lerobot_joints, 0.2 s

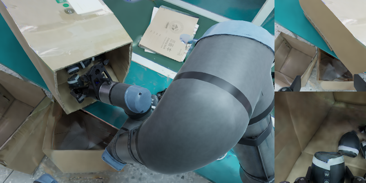R joints -37 -129 -122 42 92 9, 500 170 79, 49 73 -48, 77 -62 -16, 54. L joints -45 -52 -110 -86 71 42, 368 361 419, 48 2 -88, 0 -100 -2, 88. Camera 97 -16 756, 47 -5 -88, -6 -100 3
{"right_j1.pos": -36.6, "right_j2.pos": -129.3, "right_j3.pos": -121.9, "right_j4.pos": 42.2, "right_j5.pos": 92.5, "right_j6.pos": 9.2, "right_grip.pos": 62, "left_j1.pos": -44.8, "left_j2.pos": -52.3, "left_j3.pos": -110.2, "left_j4.pos": -86.1, "left_j5.pos": 71.1, "left_j6.pos": 41.7, "left_grip.pos": 100}

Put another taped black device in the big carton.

{"right_j1.pos": -36.5, "right_j2.pos": -130.8, "right_j3.pos": -118.3, "right_j4.pos": 40.0, "right_j5.pos": 92.4, "right_j6.pos": 9.3, "right_grip.pos": 16, "left_j1.pos": -44.8, "left_j2.pos": -52.3, "left_j3.pos": -110.2, "left_j4.pos": -86.1, "left_j5.pos": 71.1, "left_j6.pos": 41.7, "left_grip.pos": 100}
